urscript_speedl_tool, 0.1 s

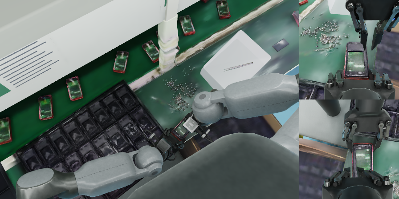R 180 1024 235, 0 100 -1, -74 1 68, 18. L 131 1067 223, 47 71 52, 74 0 -67, 61. Camera 1080, 0 94 34, 100 0 0

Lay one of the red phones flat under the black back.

speedl(in_tool([0.002, -0.001, 0.007, 0.00, 0.00, 0.00]), a=5) # right
rq_move(204) # right
speedl(in_tool([0.000, 0.000, 0.000, 0.00, 0.00, 0.00]), a=5) # left
rq_move(198) # left
